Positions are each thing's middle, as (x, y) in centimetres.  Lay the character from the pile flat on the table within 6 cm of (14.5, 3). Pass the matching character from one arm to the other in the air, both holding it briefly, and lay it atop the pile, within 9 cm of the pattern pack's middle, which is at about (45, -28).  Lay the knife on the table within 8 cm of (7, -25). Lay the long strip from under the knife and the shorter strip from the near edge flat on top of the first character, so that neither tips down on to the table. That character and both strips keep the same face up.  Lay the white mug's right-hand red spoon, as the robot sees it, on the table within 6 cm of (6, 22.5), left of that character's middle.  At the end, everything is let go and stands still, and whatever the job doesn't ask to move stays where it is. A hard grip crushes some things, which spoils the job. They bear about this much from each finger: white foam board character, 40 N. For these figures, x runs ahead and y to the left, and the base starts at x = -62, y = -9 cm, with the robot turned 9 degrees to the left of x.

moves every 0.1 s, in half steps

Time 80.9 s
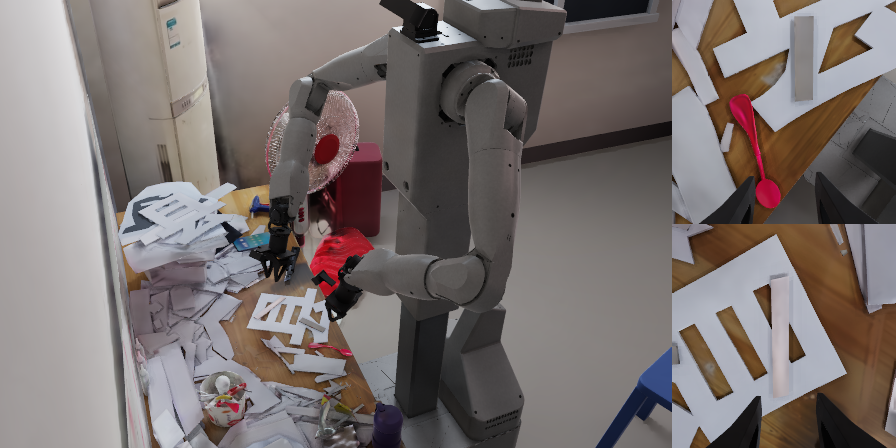C534 R452828653482594472421503561033e483722759 L501827609470594517555502584036e582729526 E500560

R499496497
R499496497
hold
hold
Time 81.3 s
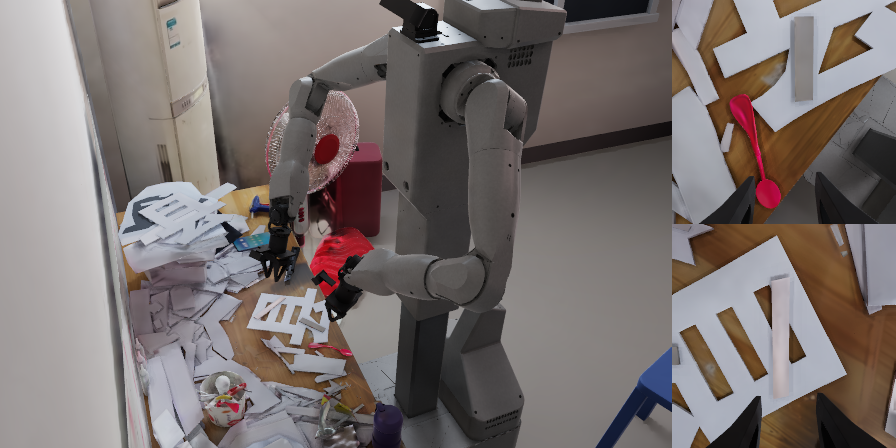C534 R452828652482594472421503561033e483722759 L501827609470594517555502584036e582729526 E500560

hold
hold
hold
hold
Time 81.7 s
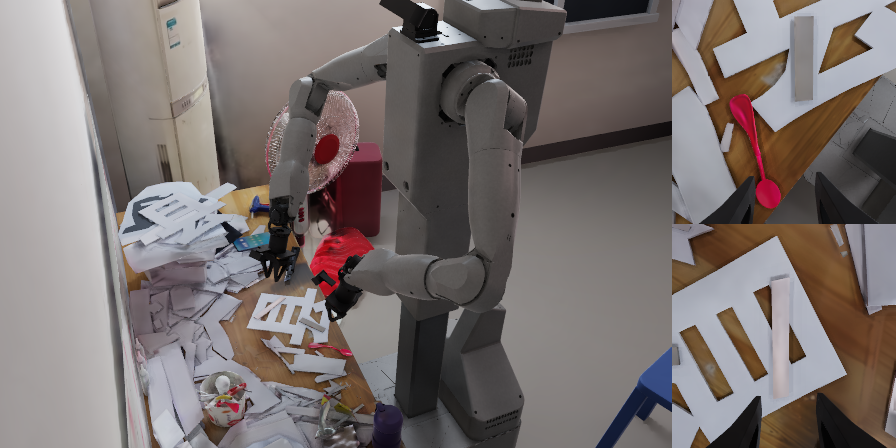C534 R452828652482594472421503561033e483722759 L501827609470594517555502584036e582729526 E500560

hold
hold
hold
hold
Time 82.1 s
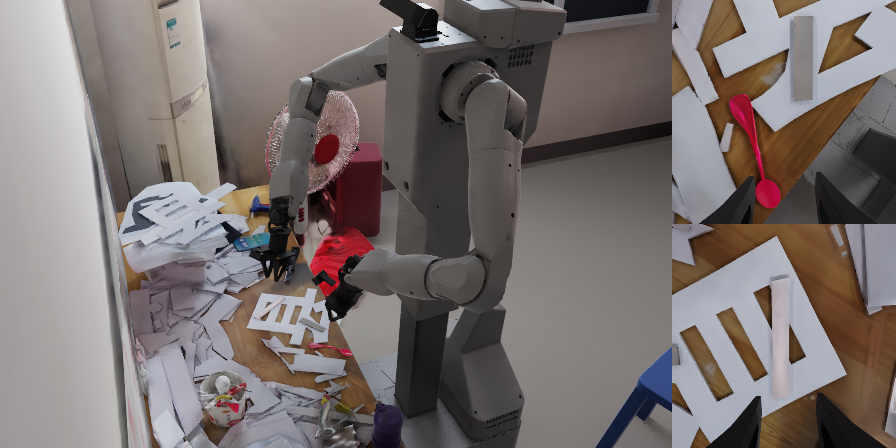C534 R452828652482594472421503561033e483722759 L501827609470594517555502584036e582729526 E500560

done
